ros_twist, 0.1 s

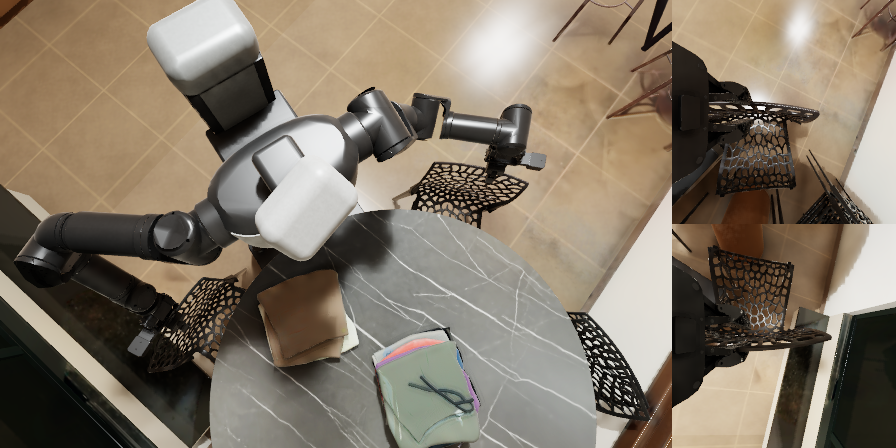R 46 -571 -51, 14 -29 -95, -85 -52 3, 25. L 204 671 -24, 14 18 -97, 67 -74 -5, 25. Camera 240 -35 1203, -15 10 -98, 55 84 0

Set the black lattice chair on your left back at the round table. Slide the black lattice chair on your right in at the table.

right_twist: {linear: {x: 0.040, y: 0.010, z: 0.002}, angular: {x: 0.01, y: -0.04, z: 0.10}}
right_gripper: {position: 0.000}
left_twist: {linear: {x: 0.029, y: -0.044, z: -0.001}, angular: {x: -0.05, y: -0.03, z: -0.03}}
left_gripper: {position: 0.000}
